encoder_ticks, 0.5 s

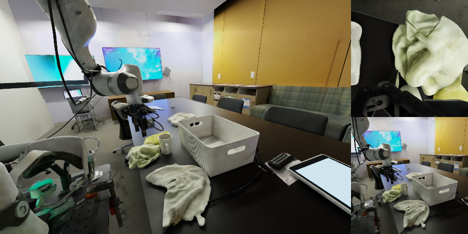R joints 11 8 29 -139 -8 146 32, 369 320 161, -1 -1 -100, -25 97 -1, 89. Camera 309 -341 445, 36 88 -30, 92 -39 -5
2174,2139,2382,466,1956,3704,2409,89

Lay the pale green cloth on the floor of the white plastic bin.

2179,2168,2377,479,1930,3723,2425,89
